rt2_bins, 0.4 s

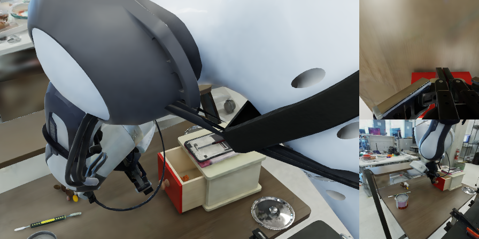R 588 6 77, -4 -35 -94, 100 -8 -1, 6. Camera 23 259 732, 68 -41 -60, -51 -86 0

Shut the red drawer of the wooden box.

0 128 127 122 125 129 129 203
